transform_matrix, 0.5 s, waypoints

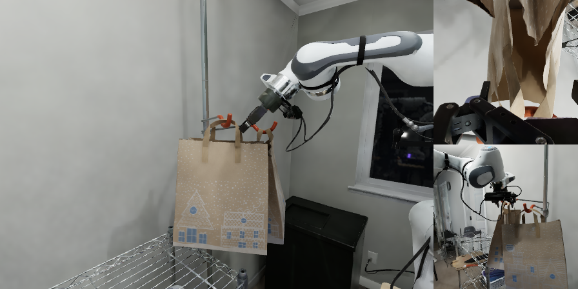R 533 50 517, 54 44 -72, -61 79 2, 88. Camera 62 636 594, 70 -70 -16, -71 -71 -1
matrix: -0.574 -0.611 0.544 0.533 -0.427 0.791 0.438 0.050 -0.698 0.019 -0.716 0.517; gripper: 0.088

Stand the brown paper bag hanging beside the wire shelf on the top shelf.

matrix: -0.561 -0.605 0.565 0.538 -0.428 0.796 0.427 0.055 -0.708 -0.002 -0.706 0.508; gripper: 0.044
